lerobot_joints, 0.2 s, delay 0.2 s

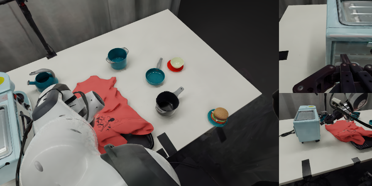R joints 26 28 -26 -118 93 110 40, 609 213 162, 21 88 -44, 97 -23 0, 0. Camera 209 11 871, 38 -34 -86, -66 -75 0
{"j1.pos": 26.0, "j2.pos": 28.3, "j3.pos": -26.4, "j4.pos": -118.0, "j5.pos": 93.5, "j6.pos": 110.0, "j7.pos": 40.2, "grip.pos": 0}

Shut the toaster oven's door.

{"j1.pos": 26.4, "j2.pos": 28.7, "j3.pos": -25.6, "j4.pos": -116.7, "j5.pos": 95.4, "j6.pos": 110.7, "j7.pos": 41.3, "grip.pos": 0}
